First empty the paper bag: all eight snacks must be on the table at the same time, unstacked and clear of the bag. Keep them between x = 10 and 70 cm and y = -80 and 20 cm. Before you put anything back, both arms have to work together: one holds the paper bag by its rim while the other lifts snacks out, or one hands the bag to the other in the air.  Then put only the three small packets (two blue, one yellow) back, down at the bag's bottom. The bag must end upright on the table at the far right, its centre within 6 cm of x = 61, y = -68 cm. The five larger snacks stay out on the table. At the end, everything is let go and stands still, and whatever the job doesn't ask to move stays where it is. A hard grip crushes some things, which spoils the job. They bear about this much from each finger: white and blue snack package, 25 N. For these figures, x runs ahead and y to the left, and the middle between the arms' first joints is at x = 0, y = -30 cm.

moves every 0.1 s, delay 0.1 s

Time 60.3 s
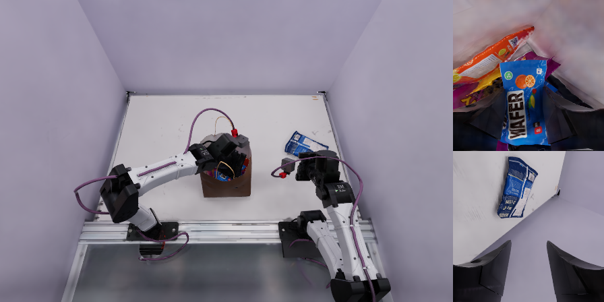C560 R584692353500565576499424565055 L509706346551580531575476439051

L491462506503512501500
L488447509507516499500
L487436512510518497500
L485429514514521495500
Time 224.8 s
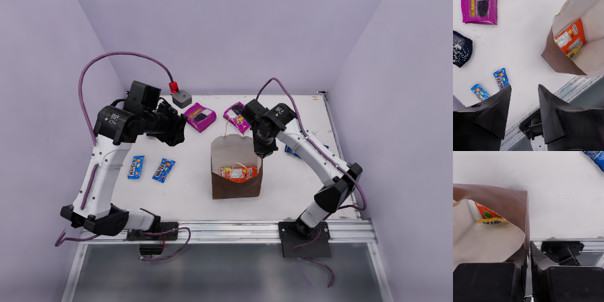C560 R532682353504596528600494506003 L461652355543575549576499435044

R500505495496500500497
R500505495496500500497
R500505495497500500497
R500504495497500499498
R500504495497500499498
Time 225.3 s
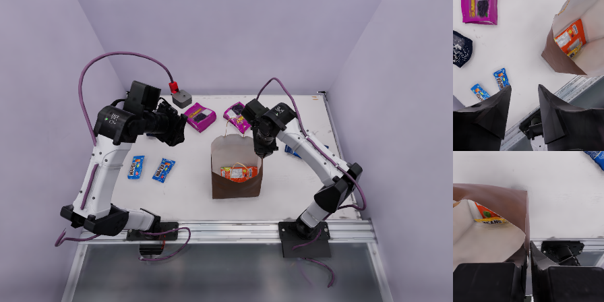C560 R532683352504596527600494506003 L461652355543575549576499435044

R500504495
R500504496
R500504496
R500504496
R500504496
R500504496
R501504496
R500504496
R500504496
R500499496500500500498
R500495497503499500498
R499491498509499500498
R498487498515499501498
R496484499522498502498
R494483502527499503498
R492484508531500503498
R490486516534502504498
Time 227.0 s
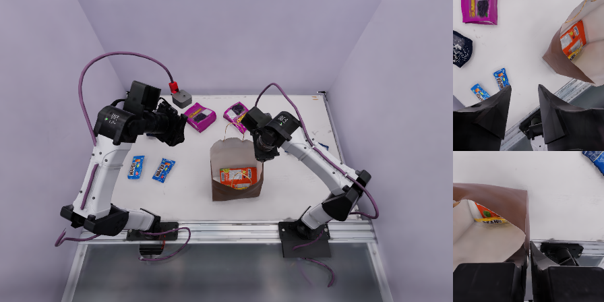C560 R532681347501593536599494511003 L461652355543575549576499435044

R486490524538503505498
R483494529540504506497
R480499530540505507497
R479503526537505507496
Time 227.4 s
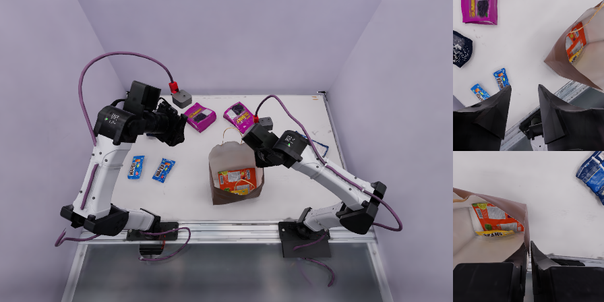C560 R530680347496581559599494514005 L461652355543575549576499435044

R480509521535505507496
R481515516532504506495
R482520511530503506494
R483526506527502504494
